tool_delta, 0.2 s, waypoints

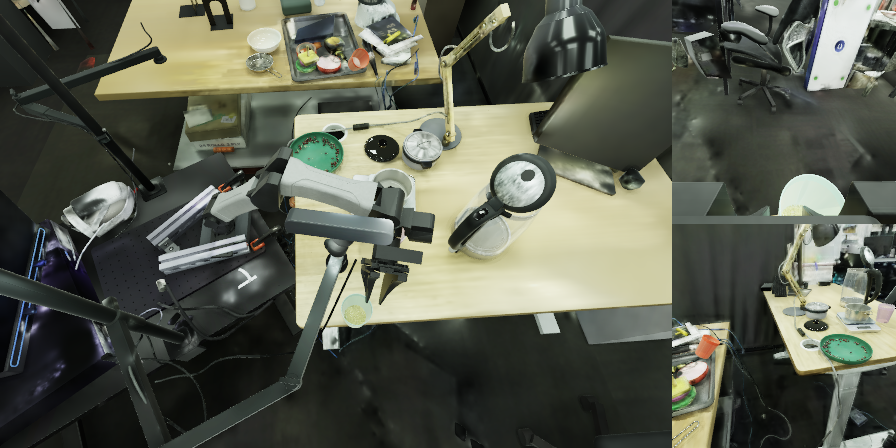R 84 717 177, -16 39 -91, -98 -17 10, 28. Camera 831, 0 89 46, 100 0 0

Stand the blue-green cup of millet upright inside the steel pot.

R500497500500501501499
